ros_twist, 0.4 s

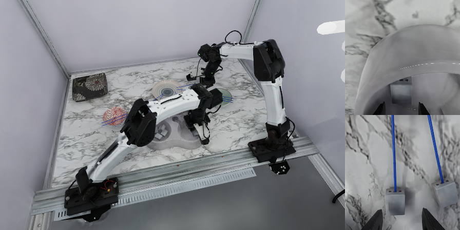R 416 -217 43, 8 20 -98, 98 -21 4, 44. L 156 -79 46, 5 -3 -100, -6 100 -3, 36. Camera -263 151 768, 58 -16 -80, -27 -96 0

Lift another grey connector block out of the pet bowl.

right_twist: {linear: {x: -0.085, y: -0.033, z: 0.083}, angular: {x: 0.16, y: -0.09, z: -0.31}}
right_gripper: {position: 0.012}
left_twist: {linear: {x: 0.001, y: 0.000, z: -0.001}, angular: {x: 0.00, y: 0.00, z: 0.00}}
left_gripper: {position: 0.035}
